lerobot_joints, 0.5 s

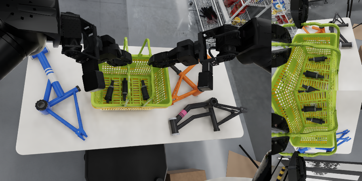R joints -71 -44 74 -98 24 -30 46, 454 20 350, 14 64 -75, 1 76 65, 11. L joints -73 60 -75 -94 -27 -49 -35, 455 114 349, 16 -65 -75, 1 76 -65, 11. Camera 150 212 894, 33 -21 -92, -7 -98 20
{"right_j1.pos": -70.9, "right_j2.pos": -43.6, "right_j3.pos": 74.1, "right_j4.pos": -98.4, "right_j5.pos": 23.9, "right_j6.pos": -30.5, "right_j7.pos": 46.4, "right_grip.pos": 12, "left_j1.pos": -72.9, "left_j2.pos": 60.1, "left_j3.pos": -75.1, "left_j4.pos": -94.4, "left_j5.pos": -26.8, "left_j6.pos": -48.7, "left_j7.pos": -34.8, "left_grip.pos": 12}

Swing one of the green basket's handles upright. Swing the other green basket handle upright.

{"right_j1.pos": -70.8, "right_j2.pos": -43.7, "right_j3.pos": 74.0, "right_j4.pos": -98.4, "right_j5.pos": 24.0, "right_j6.pos": -30.6, "right_j7.pos": 46.0, "right_grip.pos": 36, "left_j1.pos": -72.8, "left_j2.pos": 60.0, "left_j3.pos": -74.8, "left_j4.pos": -94.3, "left_j5.pos": -26.4, "left_j6.pos": -48.8, "left_j7.pos": -35.0, "left_grip.pos": 36}
